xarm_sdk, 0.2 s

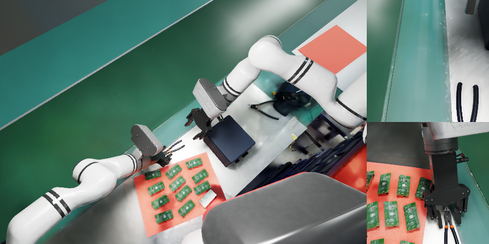R 340 -39 119, -9 52 -85, 98 17 1, 49. L 324 69 19, 21 -52 -83, -93 -37 -1, 34. Camera 134 66 734, 36 -13 -92, -33 -94 0
right.set_servo_cartesian([340.3, -39.4, 118.5, 179.6, -31.9, 100.1])
right.set_gripper_position(651)
left.set_servo_cartesian([323.6, 69.1, 18.5, -179.6, -33.9, -68.4])
left.set_gripper_position(446)

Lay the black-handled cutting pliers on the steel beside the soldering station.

right.set_servo_cartesian([340.2, -39.5, 118.5, 179.6, -31.9, 100.1])
right.set_gripper_position(666)
left.set_servo_cartesian([321.4, 73.5, 31.3, -179.7, -33.9, -68.4])
left.set_gripper_position(453)
